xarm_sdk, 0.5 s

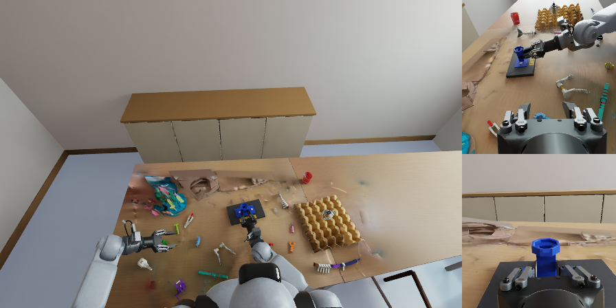R 572 -25 48, 95 20 -24, 21 -98 0, 30. L 346 328 217, 29 -73 -61, -95 -27 -12, 54. Camera -54 53 1290, 66 -1 -75, -4 -100 -2
right.set_servo_cartesian([572.0, -25.1, 47.9, -179.9, -76.1, 12.0])
right.set_gripper_position(284)
left.set_servo_cartesian([346.4, 327.6, 216.6, -168.5, -51.2, -83.0])
left.set_gripper_position(510)

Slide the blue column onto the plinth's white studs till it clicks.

right.set_servo_cartesian([572.2, -24.3, 49.8, -179.1, -76.2, 11.2])
right.set_gripper_position(428)
left.set_servo_cartesian([346.3, 327.7, 216.5, -168.5, -51.2, -83.1])
left.set_gripper_position(516)
